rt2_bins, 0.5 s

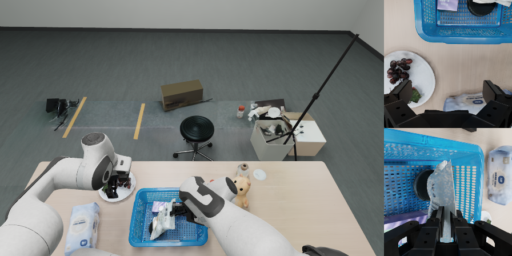R 255 83 191, -8 65 -75, -8 75 66, 9. L 318 336 275, 0 0 -100, -99 -11 0, 85. Camera -74 1 1110, 68 4 -73, 8 -100 2

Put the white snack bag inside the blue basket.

0 128 132 95 126 128 128 229 128 128 128 128 128 128 0
